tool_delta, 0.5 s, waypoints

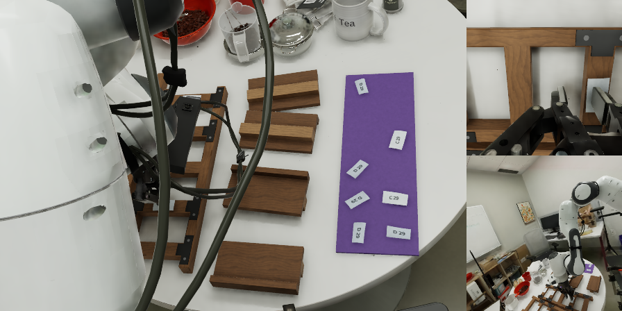R -322 812 547, 0 100 -1, -16 -1 -99, 34. Camera 853, -19 79 59, 97 23 0

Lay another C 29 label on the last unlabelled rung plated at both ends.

R573498453501500499499
